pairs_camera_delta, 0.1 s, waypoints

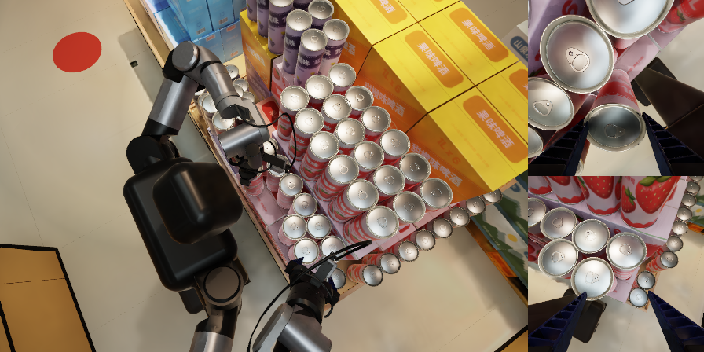R 154 272 842, 33 -23 92, 82 54 -16, 92. L -38 -17 976, 8 30 95, -27 92 -27, 77. Camera 1145, 0 -28 -96

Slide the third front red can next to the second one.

R: position x=-9 y=-17 z=+7 rotation rx=-2.5 ry=-1.7 rz=-0.6 grip=-1 | L: position x=-12 y=-14 z=+5 rotation rx=+0.0 ry=-0.9 rz=-2.7 grip=-11
